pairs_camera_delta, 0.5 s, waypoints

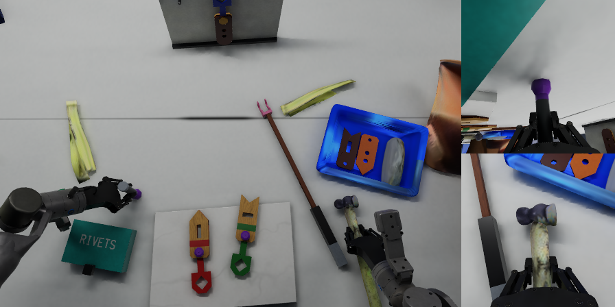R 312 192 802, -9 -37 92, 99 -16 3, 23. L -259 97 823, 55 -5 84, -50 -83 27, 19. Camera 864, -2 -30 -95

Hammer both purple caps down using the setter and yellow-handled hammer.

R: position x=+1 y=+3 z=+14 rotation rx=+0.1 ry=+0.2 rz=+0.2 grip=-23 | L: position x=+1 y=+0 z=+0 grip=-19
